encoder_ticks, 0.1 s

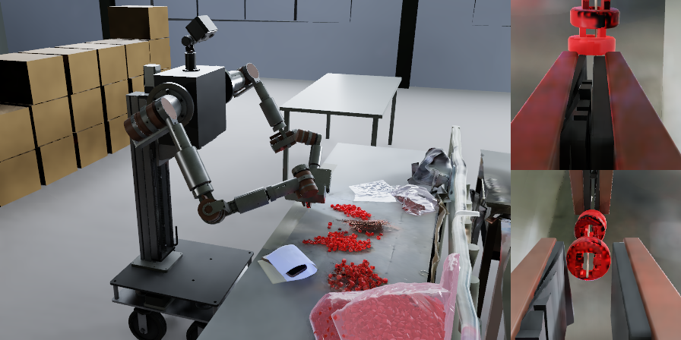R joints -58 66 74 -84 74 89 -62, 595 -136 121, -6 71 -70, 100 8 0, 12. L joints -124 -93 142 -82 -40 61 20, 589 -72 87, 6 -71 -71, -100 -9 0, 1. Torso joints 481. Base. Head 0 50. Camera 957 -1797 866, -30 89 -34, 95 32 0
1388,2798,2888,1090,2893,3063,1341,12,639,986,3660,1113,1588,2742,2278,1,481,0,0,2048,2048,2617

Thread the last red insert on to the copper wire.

1386,2808,2882,1099,2883,3053,1336,0,639,986,3660,1113,1588,2742,2278,0,481,0,0,2048,2048,2616
